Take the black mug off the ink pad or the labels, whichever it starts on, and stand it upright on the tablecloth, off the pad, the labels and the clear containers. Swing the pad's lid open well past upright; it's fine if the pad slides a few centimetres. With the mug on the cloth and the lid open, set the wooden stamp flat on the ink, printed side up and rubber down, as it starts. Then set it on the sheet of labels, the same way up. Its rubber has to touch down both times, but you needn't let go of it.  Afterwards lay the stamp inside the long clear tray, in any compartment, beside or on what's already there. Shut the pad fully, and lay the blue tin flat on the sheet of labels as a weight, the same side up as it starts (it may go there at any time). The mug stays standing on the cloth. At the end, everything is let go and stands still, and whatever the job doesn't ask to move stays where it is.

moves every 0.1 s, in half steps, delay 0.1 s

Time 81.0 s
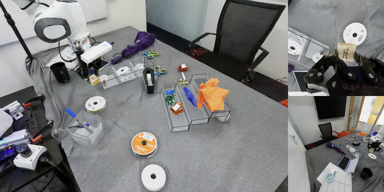C542 R433623421502600501439502421049e361476378

R516518579
R517518585495500503490
R517518588
R518518596495498503490
R516518582
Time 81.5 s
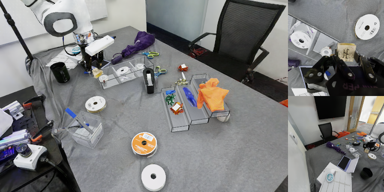C542 R434623435502600501440502420049e364479383

R517520585
R517520588493500502490
R518520599494500501490
R516520582
R516520586
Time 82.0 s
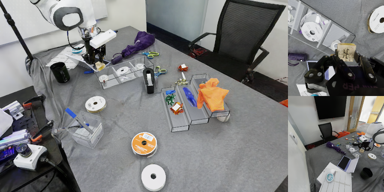C542 R434622450502600502442502419049e368482389

R517522588493500502490
R520520597493500502490
R518522583493500502490
R517524588493500502490
R516526589494500501490
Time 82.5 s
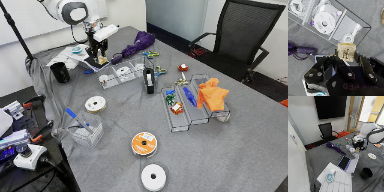C542 R435622465501600502443502418049e371486395

R516524599494500501490
R514524582494500501490
R502528584493500499490
R493532586493500499490
R484534594493500499490
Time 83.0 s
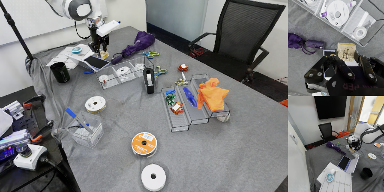C542 R435622479501600502444503417049e374490401

R489534578493502499490
R476536573493502499490
R465540567493502499490
R454542568493502499490
R461538556493504499490
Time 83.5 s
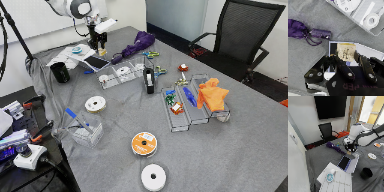C542 R428624493501600502445502416049e374495408

R455540554493504499490
R450542553493504499490
R442544556493502499490
R455540546494502498490
R462556541494502498490
